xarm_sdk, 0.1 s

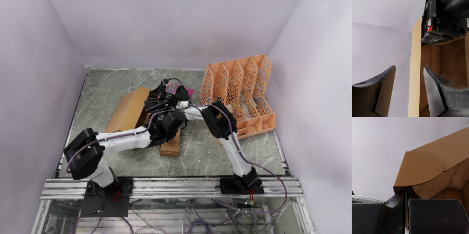R 397 166 186, 26 95 18, 3 18 -98, 2. L 308 126 228, 94 29 -16, -7 -32 -95, 49. Camera -186 43 943, 52 -4 -85, -1 -100 4
right.set_servo_cartesian([396.9, 165.7, 185.8, -79.8, 1.1, -15.0])
right.set_gripper_position(17)
left.set_servo_cartesian([308.1, 126.3, 228.5, -99.7, -16.2, -70.3])
left.set_gripper_position(458)

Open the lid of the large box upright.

right.set_servo_cartesian([396.2, 165.0, 191.1, -79.0, 0.8, -15.0])
right.set_gripper_position(0)
left.set_servo_cartesian([307.1, 124.4, 227.7, -99.8, -16.1, -70.6])
left.set_gripper_position(460)
